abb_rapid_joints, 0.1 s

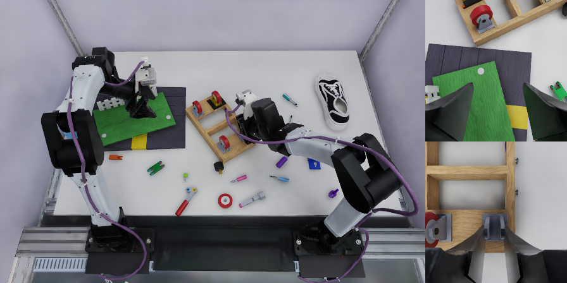R joints 34 94 50 3 -1 1, 345 -72 71, 62 43 -66, 55 -83 -3, 23. L joints 4 111 96 -68 56 83, 389 222 161, 12 -82 -57, -99 -14 -1, 66. Camera -181 12 955, 48 2 -88, 1 -100 -2
T_ROB_R: MoveAbsJ [33.6,94.3,50.1,3.1,-1.0,1.3], vmax, fine, tool0;
T_ROB_R: g_MoveTo 23.0;
T_ROB_L: MoveAbsJ [4.5,111.3,95.6,-67.8,55.8,82.9], vmax, fine, tool0;
T_ROB_L: g_MoveTo 66.4;

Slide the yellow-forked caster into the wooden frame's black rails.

T_ROB_R: MoveAbsJ [39.6,97.0,52.9,1.1,18.1,17.0], vmax, fine, tool0;
T_ROB_R: g_MoveTo 11.8;
T_ROB_L: g_MoveTo 66.1;
